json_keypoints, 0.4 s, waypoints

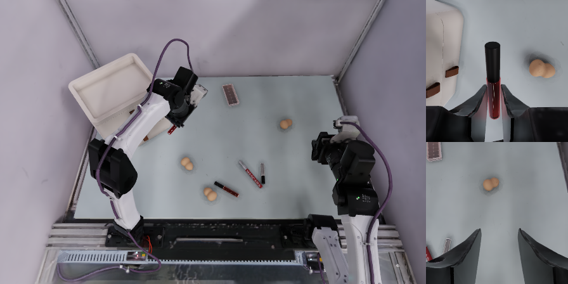R 240 -312 253, 95 1 -31, 1 -100 0, 43. L 364 159 186, 40 -1 -92, -57 -79 -24, 14. Camera -175 7 949, 51 3 -86, 1 -100 -2
{"right": {"points": [125.7, -313.2, 290.2, 239.4, -280.4, 253.1, 240.2, -342.9, 253.0]}, "left": {"points": [315.7, 159.8, 295.5, 354.4, 145.4, 181.5, 373.7, 172.1, 189.8]}}

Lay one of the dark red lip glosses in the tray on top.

{"right": {"points": [125.7, -312.9, 290.2, 239.4, -280.5, 253.1, 240.2, -342.3, 253.0]}, "left": {"points": [321.2, 230.4, 381.8, 376.4, 225.4, 274.9, 390.6, 236.4, 283.6]}}
